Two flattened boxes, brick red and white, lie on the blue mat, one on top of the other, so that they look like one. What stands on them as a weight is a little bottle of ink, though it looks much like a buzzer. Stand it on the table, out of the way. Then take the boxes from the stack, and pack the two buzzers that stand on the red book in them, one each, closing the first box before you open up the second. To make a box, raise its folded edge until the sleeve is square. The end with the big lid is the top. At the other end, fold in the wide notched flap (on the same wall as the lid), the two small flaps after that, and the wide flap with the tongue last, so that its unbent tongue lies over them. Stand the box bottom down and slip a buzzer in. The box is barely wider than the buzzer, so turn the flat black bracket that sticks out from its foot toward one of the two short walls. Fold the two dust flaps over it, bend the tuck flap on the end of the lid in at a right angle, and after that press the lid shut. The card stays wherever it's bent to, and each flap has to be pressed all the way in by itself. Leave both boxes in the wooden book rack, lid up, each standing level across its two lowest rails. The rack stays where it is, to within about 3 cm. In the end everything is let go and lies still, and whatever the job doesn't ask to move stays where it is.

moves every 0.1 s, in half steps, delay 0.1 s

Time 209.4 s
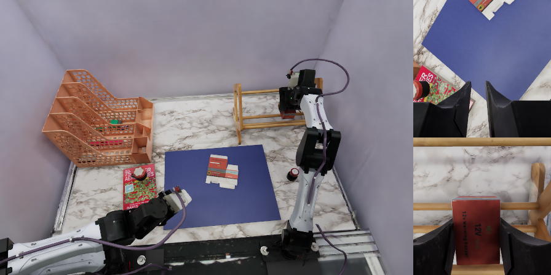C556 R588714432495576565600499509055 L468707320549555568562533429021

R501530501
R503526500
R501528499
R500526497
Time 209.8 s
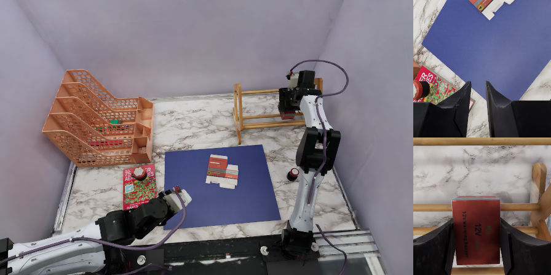C556 R588716432495575565600499509055 L468707320549555568562533429021

R501518499
R501526501494500500490
R500540500492500500490
R501546499490500501490
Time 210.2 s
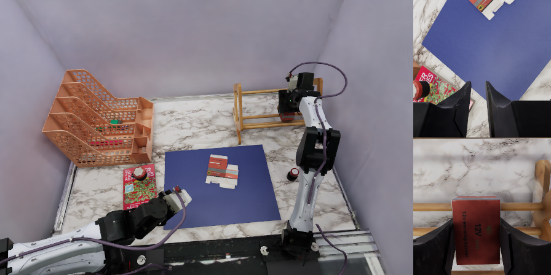C556 R588718431494576565600499509055 L468707320549555568562533429021

R501548499490500501490
R503534500493500501490
R501518501
R501514501497500500514
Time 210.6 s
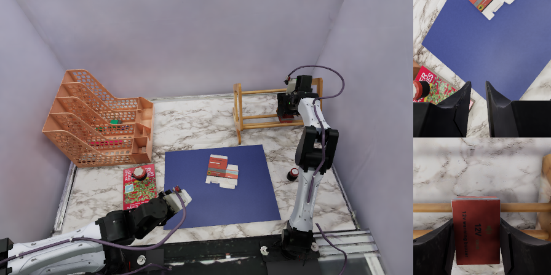C556 R588723431494578562600500509055 L468707320549555568562533429021

R501514501497500500506
R501514501
R501514499
R501514499
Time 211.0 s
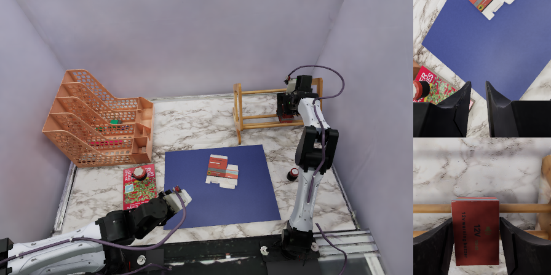C556 R588723431494578562600500509061 L468707320549555568562533429021

R501508499
hold
R501494501500500500515
R501492501500500500515
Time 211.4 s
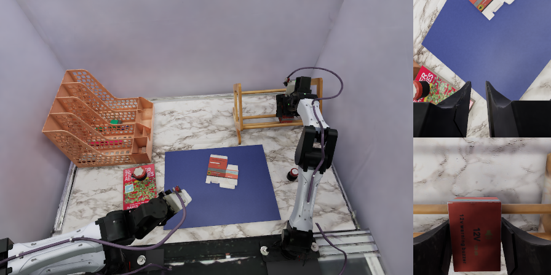C556 R588725431494579561600501509062 L468707320549555568562533429021

R501492501500500500512
R501496499
R500500494
R500504494
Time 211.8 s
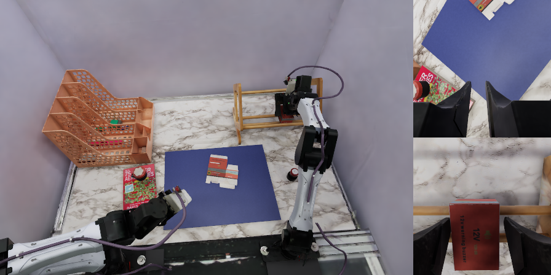C556 R588724432494578562600500509075 L468707320549555568562533429021

R500502497
R500500497
hold
R507464478
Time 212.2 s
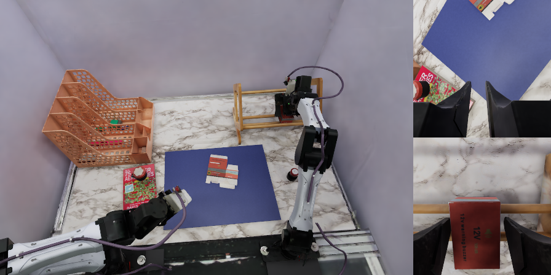C556 R588724431494579561600501509075 L468707320549555568562533429021

R513432455
R514408441
R513384431
R510370417506500500500
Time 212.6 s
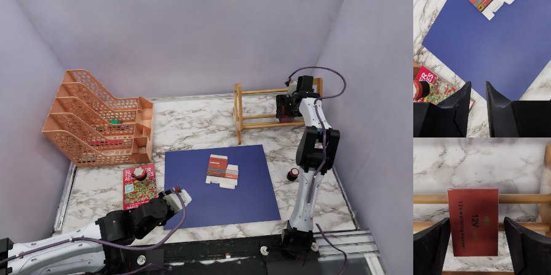C556 R589721427494581559600501509075 L468707320549555568562533429021

R507378401
R493412389
R483438388499498501500
R476458394497496500500
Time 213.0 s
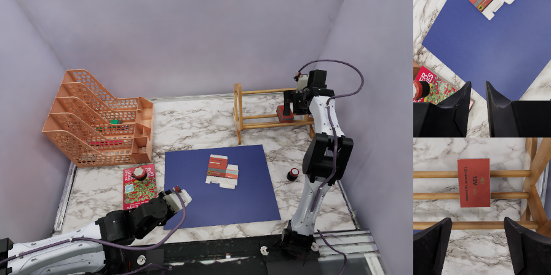C556 R590704415495579561600500509075 L468707320549555568562532429021

R455476408494496500500
R439488420494496500500
R426498426493496498500
R434502441493498498500
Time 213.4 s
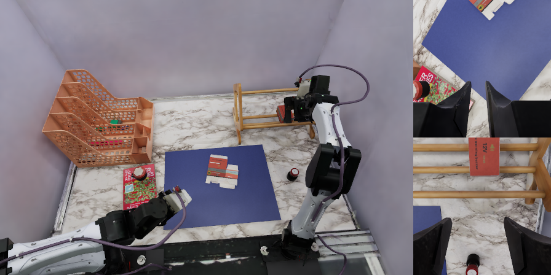C556 R586701402494581559599500510075 L468707320549555568562532429021

R436502439493500498506
R445502434492502497506
R439508420489502497505
R449502433492502497500
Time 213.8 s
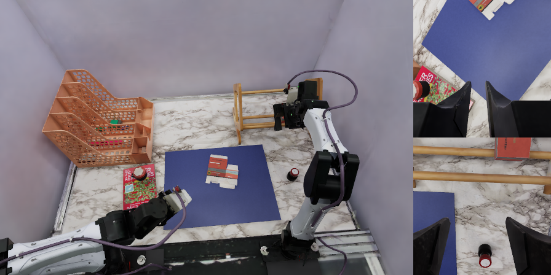C556 R576703394493584554599500514081 L468707320549555568562532429021

R446504433493500498500
R446506430493502498500
R439514420489502497500
R452508436492502497500
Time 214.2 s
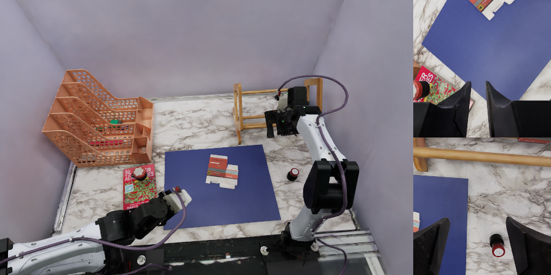C556 R567704386491586551599500517081 L468707320549555568562532429021

R451506439492502497506
R453512434490504498506
R441520421486504497500
R453514434489504497500
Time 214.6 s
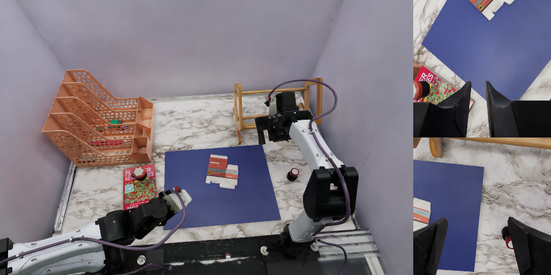C556 R558705379491588547598499520087 L468707320549555568562532429021

R447516451487506498500
R445522467486512497500
R430530469482514495500
R443528477485512495500
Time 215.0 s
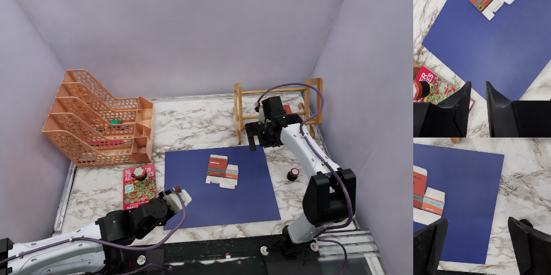C556 R549706373491590543598500521087 L468707320549555568562532429021

R442528488483516497500
R445524496485522495500
R431524502482524495500
R442522496485518495500
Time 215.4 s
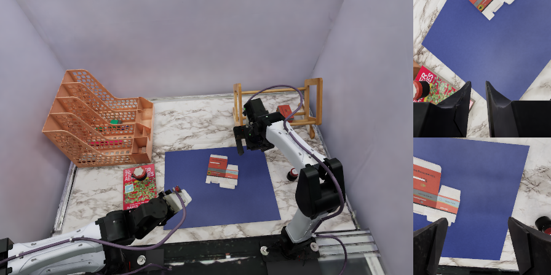C556 R538711372493594535598501517087 L468707320549555568562532429021

R441528489482518495500
R444526489482522492500
R431528496479522492500
R445524494485518492500
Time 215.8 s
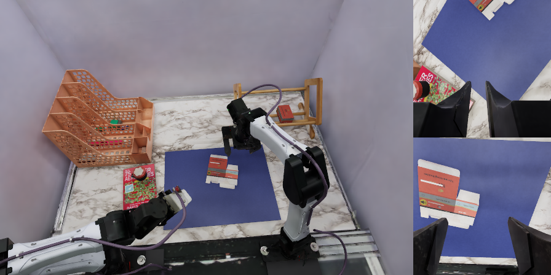C556 R527715373496596527599501512087 L468707320549555568562532429021

R444528484480518494500
R447526481478520493500
R430524489476520495500
R440526485479516495500
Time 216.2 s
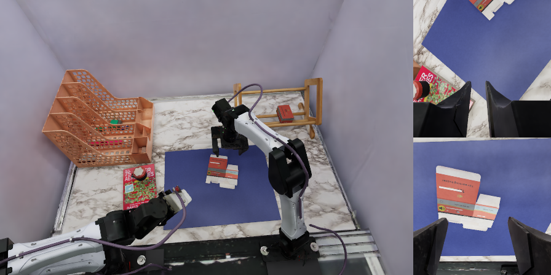C556 R517719374498598519600501506087 L468707320549555568562532429021

R451536483476518495500
R467534487476522498500
R470530500479524501500
R480526496482520501500
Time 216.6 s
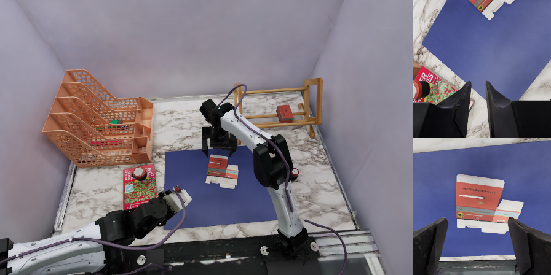C556 R507724376499599511600501500087 L468707320549555568562532429021

R493524493485518498500
R503520494487514498500
R504516502492512497500
R508518503492512497500
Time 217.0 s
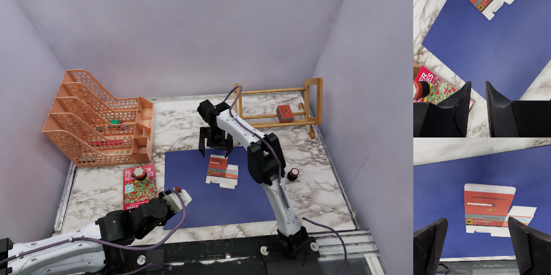C556 R504728377498600506600502494087 L468707320549555568562532429021

R511516503492512497500
R514516503492512497500
R514516503492512497500
R513514505494510497500
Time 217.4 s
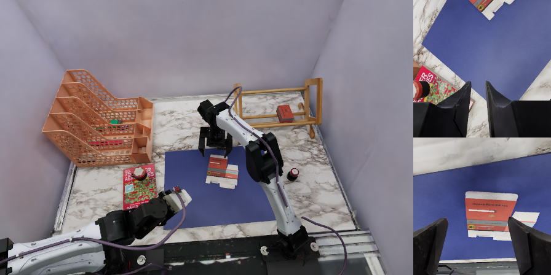C556 R504730379498600505600502491087 L468707320549555568562532429021

R511512500494508497500
R513508496494508497500
R509504495494506497500
R509502495496506496500
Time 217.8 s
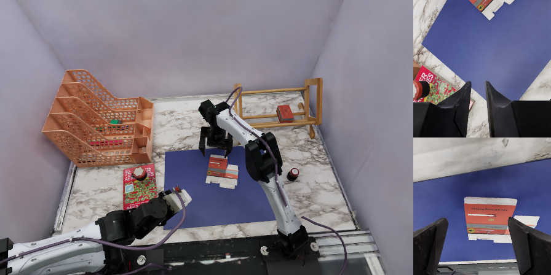C556 R505731380498600504599502490087 L468707320549555568562532429021

R509502495496506496500
R510502493496506496500
R510504493496506496500
R509502495497504497500
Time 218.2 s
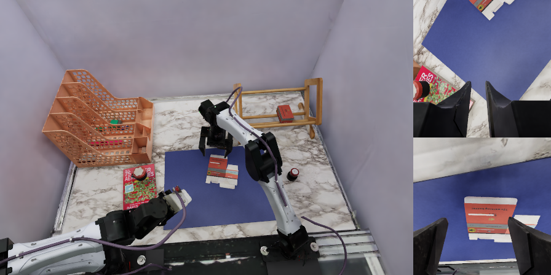C556 R505731379498600503599502488087 L468707320549555568562532429021

R509502498
R507502499
R504504499
R503502497
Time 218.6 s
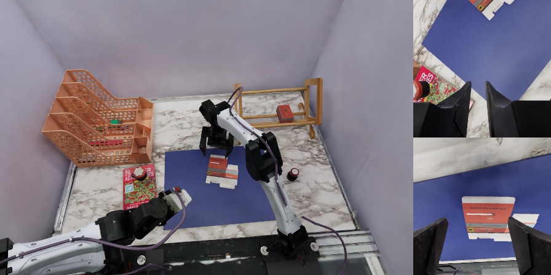C556 R505731379499600503599502487087 L468707320549555568562532429021

R501502499
R503504497
R503504497
R503502497
R502502496
R500502497
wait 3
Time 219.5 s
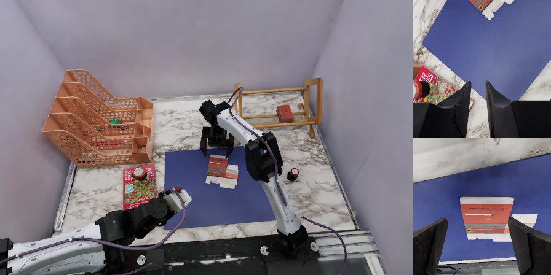C556 R506732379500600502599501487087 L468707320549555568562532429021

R503506500
R507512499499500501500
R510516502
R510512507500502503500
R507508513503504506500
R507508513503502506500
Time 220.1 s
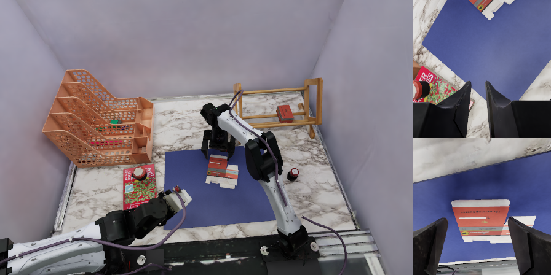C556 R508735378501600499599499486087 L468707320549555568562532429021

R504508510503502506500
R497500511504500507500
R492494512504500507500
R491490511504500507500
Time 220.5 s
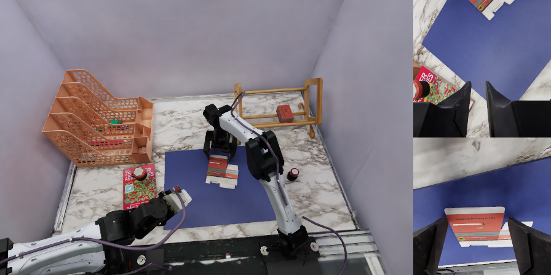C556 R510737378502600498599498484087 L468707320549555568562532429021

R493490510504500507500
R493490510504500507500
R493490510504498507500
R493490507504498504500
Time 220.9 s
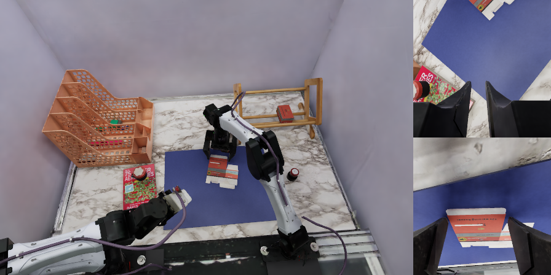C556 R509737378501600499599499484087 L468707320549555568562532429021

R496490504
R497490503
R496490501
R497490500
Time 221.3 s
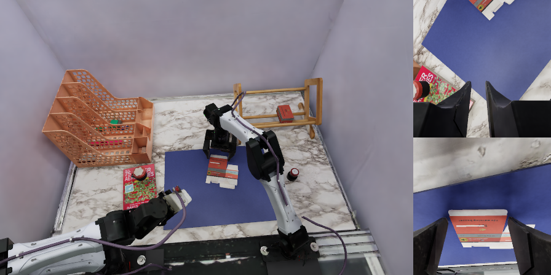C556 R509737379499600500599501484087 L468707320549555568562532429021

R497492500
R499492501
R499492501
R499492501
R499492501
R499494501
hold
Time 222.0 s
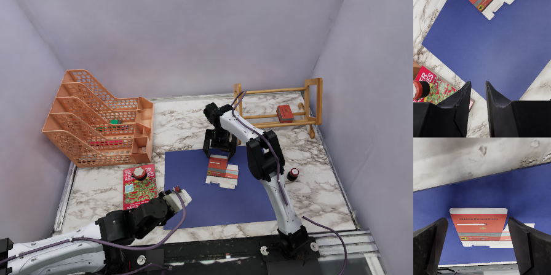C556 R509736379499600500599501485087 L468707320549555568562532429021

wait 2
R502514496496500498500
R503526494493500495500
R503534492490500495500
R505540490490500495500
R505546490489500494500
R506550489488500492500
R505548487489500494500
R506548489489500494500
R505534493490500495486
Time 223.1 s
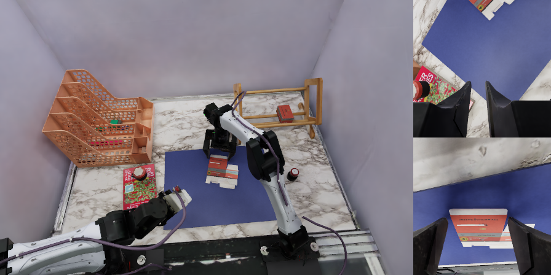C556 R509737379499600500599501485087 L468707320549555568562532429021

R503524494494500497486
R503524494494500497490
R502524493494500497500
R503524494494500497500
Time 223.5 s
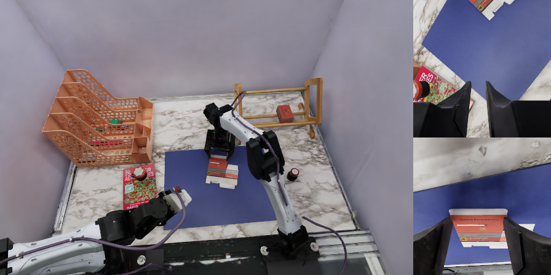C556 R509737379499600500599501485073 L468707320549555568562532429021

R503524494494500497500
R503524494494502497500
R503524494494500497500
R503524494494500497500
R503524494494500497500
R503524494494500497500
R503520494494500497500
R502516496
R502516496
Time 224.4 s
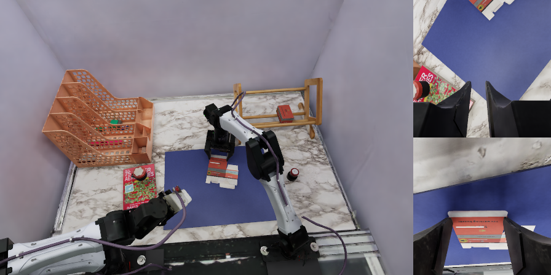C556 R509738379500600499599500485073 L468707320549555568562532429021

R502514496496500498515
R502514496496500498515
R503516497496500498511
R506516497
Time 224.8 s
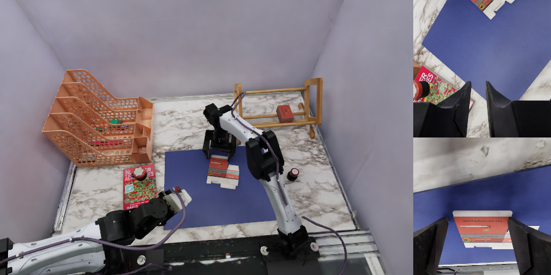C556 R508737379498600499599501485087 L468707320549555568562532429021

R506516497
R506516497
R503492503501500499500
R500470506507500502500
R500470506507500502500
R500472506507500502500
R501472507507500502500
R501472507507502502500
R501472507507500502500
R500472506507500502500
R500472506507500502500
R500472506507500502500
R504472504507502502500
R510472502507502502500
R510474502507500502500
R508478503
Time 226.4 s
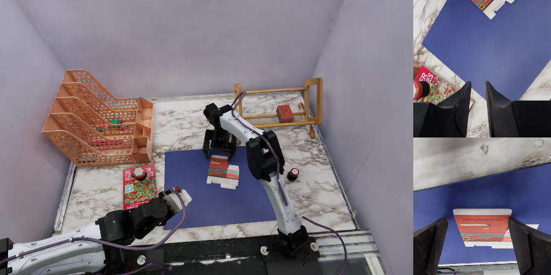C556 R509736378498600499599502485087 L468707320549555568562532429021

R505484506
R505488506
R505488506
R507488505
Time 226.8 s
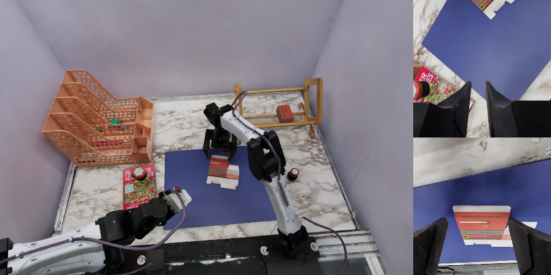C556 R509736378498600500599502485087 L468707320549555568562532429021

R504488504
R504488504
R504492504
R503498503
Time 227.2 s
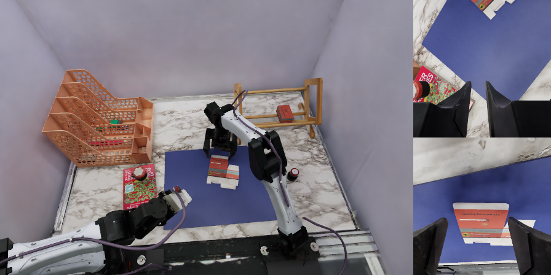C556 R509734379498600502599503485087 L468707320549555568562532429021

hold
R500504497
R499504499
R499504499
R499504499
R499504499
R499504499
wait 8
R502516496496500498500
R502530493492500497500
R503540492490500495500
R503548489487500495500
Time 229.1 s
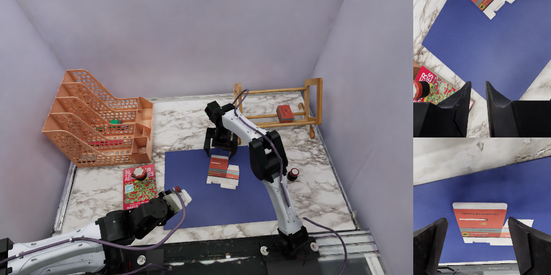C556 R510734379498600502599503485087 L468707320549555568562532429021

R505550487487500495500
R505544490489500494500
R503538492490500495500
R503536492490500495500
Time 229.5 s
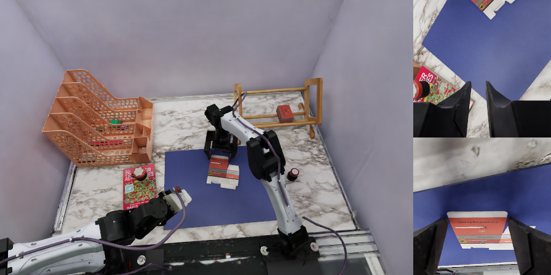C556 R510738378499600499599500485087 L468707320549555568562532429021

R503534492492500497500
R503534492492500497500
R502524493493500498486
R500514497496500498486
R500514497496500498489
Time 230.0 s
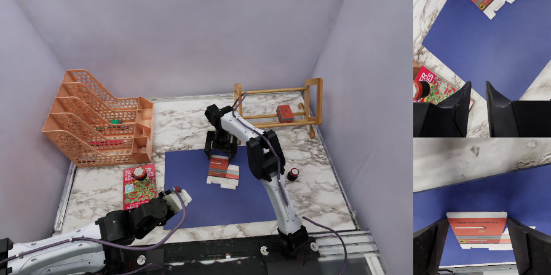C556 R510738378500600499599500485081 L468707320549555568562532429021

R499514496496500498495
R500514497496500498495
R500514497496500498495
R500514497496500498505
R499514496
R500514497
R500514497
R500514497
R500514497
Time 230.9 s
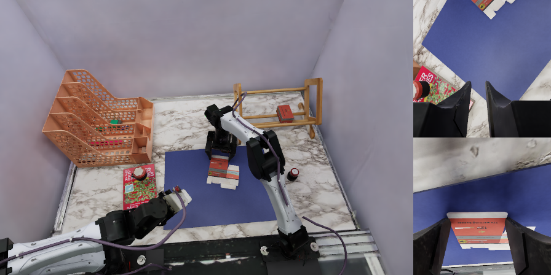C556 R510738378500600498599500485078 L468707320549555568562532429021

R500514497
R490484501504502504500
R480456505510502507500
R479446506512500508500
R466430502514510509500
R452414495517520509500
R437422485514532506500
R431434479511542500500
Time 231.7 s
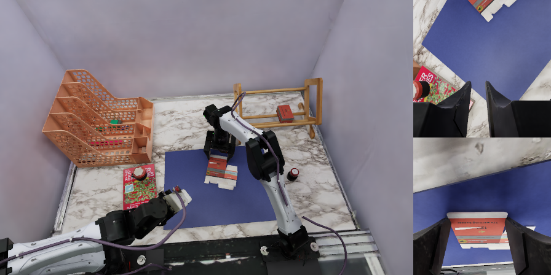C556 R507737378500600499598500481078 L468707320549555568562532429021

R430446475507550499500
R433458472504554499500
R438468468499558499500
R441478465496560498500
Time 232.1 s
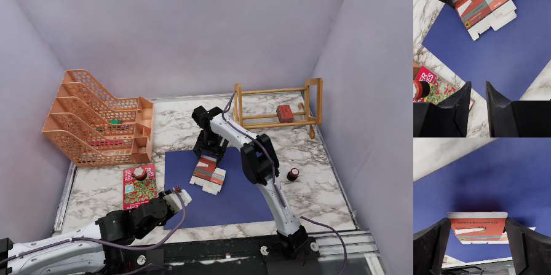C556 R497733374500600501593500463078 L468707320549555568562532429021

R443482468496556498500 L511524517507498496487
R447488470496552498500 L521546535515498489487
R454488471496544498500 L527562543519496488491
R472504485497534500500 L532572547517500489494
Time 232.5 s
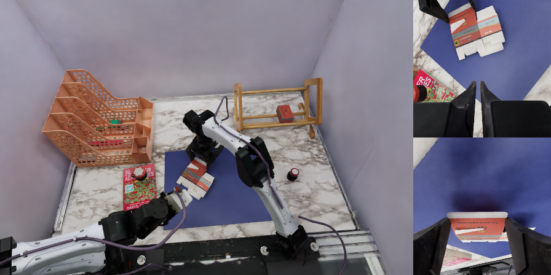C556 R488733369502600499582498442078 L470711322550552569563532430006

R487518498499524501500 L545558546518504484494
R498522504500516503500 L545530540518506481500
R501520501499510501500 L542524537513506482500
R500514497499506501500 L537516534512506483500
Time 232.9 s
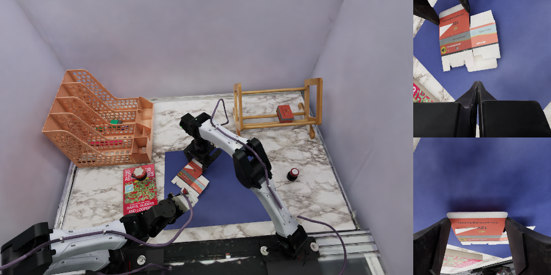C556 R486735368503600498576497435078 L473724327550549571564535432000

L530520532510506488500
L518522522507506493500
L514518515506506495500
R502498496 L515512513506504495500
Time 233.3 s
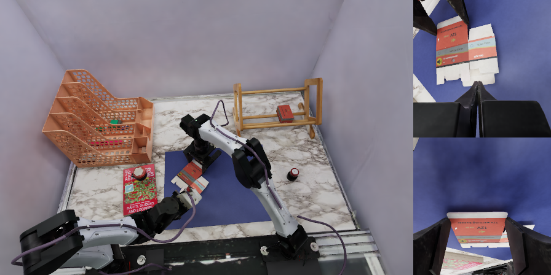C556 R486736368502600498575497434078 L477727332552545572565534432000

R502496496 L511516512504504496500
R500494500 L507520510
R499490501 L505516512
R500490503 L505516509
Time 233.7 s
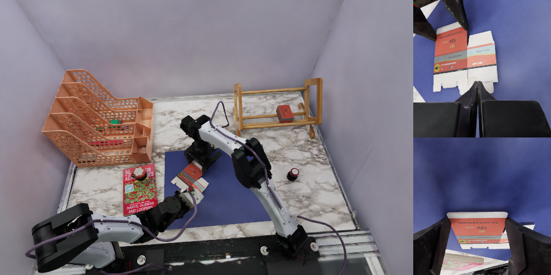C556 R486737367503600497574496433078 L479730334553543573566533432000

R500490503 L505518509
R500490503 L504514507
R500492503 L503508506
R500490503 L501502504
